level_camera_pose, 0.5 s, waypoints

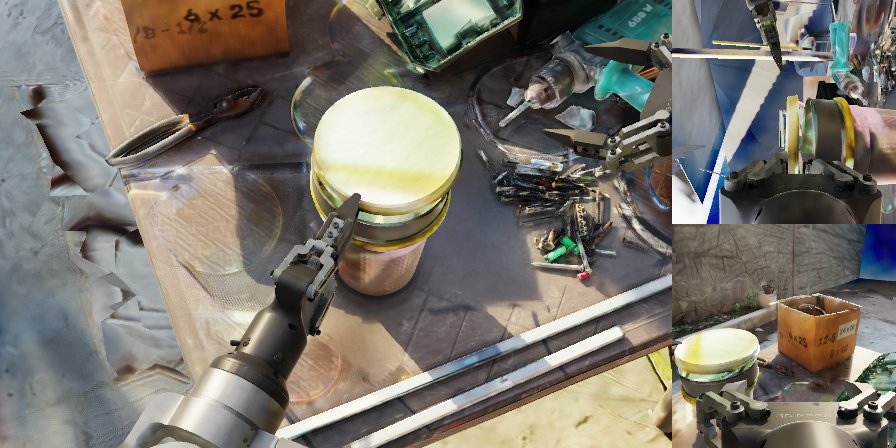R 208 737 545, -83 34 43, 46 1 89, 103. L 15 756 432, 46 0 89, 1 100 -1, 13. Camera 966, 0 88 48, 100 0 0
R552684386417534543546501589103 L504689358546500589501600499013

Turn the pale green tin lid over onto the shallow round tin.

L503690358546500589501600500000
